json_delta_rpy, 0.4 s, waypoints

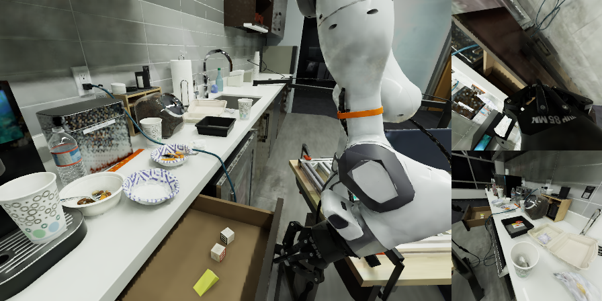R 297 282 -64, 64 -24 -73, -24 84 -48, 0. Camera 426 613 377, -1 -90 -43, -100 1 0

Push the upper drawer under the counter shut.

{"arm": {"position": {"x": 59.8, "y": -20.5, "z": -10.0}, "rotation": {"roll": 0.6, "pitch": 3.6, "yaw": 0.3}}}
